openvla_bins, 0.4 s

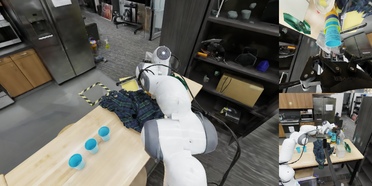R 107 -210 962, -2 -5 100, -100 1 -2, 88. Camera 904, 1 -68 -73

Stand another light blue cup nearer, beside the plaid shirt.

128 129 129 128 128 128 255
